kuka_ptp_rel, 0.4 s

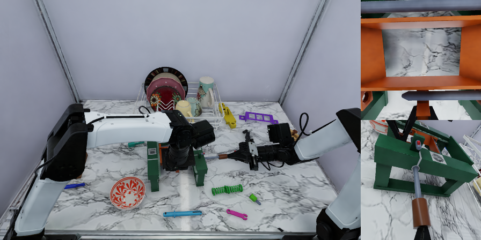R joints 12 99 32 22 -61 -65, 282 -186 82, 15 93 -34, 92 0 39, 0. L joints -65 127 108 -67 -15 -71, 234 13 85, 27 4 -96, 13 -99 0, 12. Camera -186 11 652, 77 -1 -64, 0 -100 2

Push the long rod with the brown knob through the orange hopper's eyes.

R: PTP_REL {A1 1.75, A2 0.38, A3 -0.03, A4 2.45, A5 1.02, A6 1.96}
L: PTP_REL {A1 0.04, A2 -0.08, A3 -0.02, A4 -0.22, A5 0.14, A6 0.22}
L: GRIP(0.0)
